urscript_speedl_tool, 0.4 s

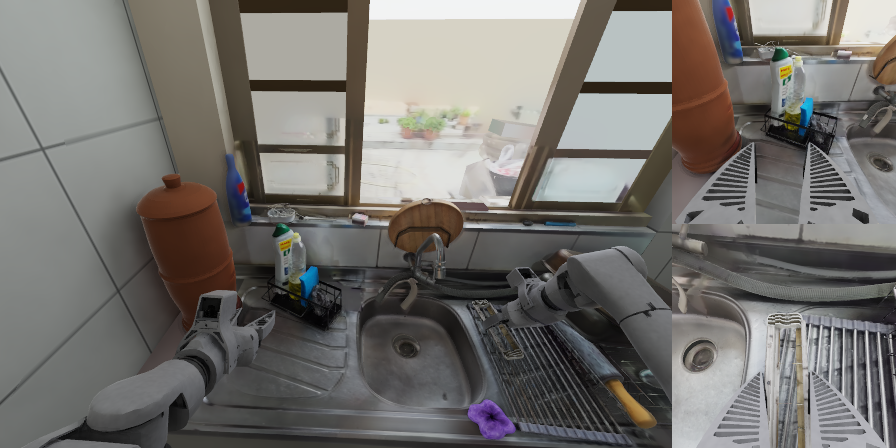R 472 650 540, -3 90 44, 100 0 7, 56. L -177 476 422, 7 50 86, 100 0 -8, 65. Base. Camera 700, 0 50 87, 100 0 0

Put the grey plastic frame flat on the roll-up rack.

speedl(in_tool([-0.024, -0.002, 0.043, -0.07, -0.10, 0.17]), a=5) # right
rq_move(160) # right
speedl(in_tool([0.000, 0.000, 0.000, 0.00, 0.00, 0.00]), a=5) # left
rq_move(117) # left
set_base([0.000, 0.000, 0.000])
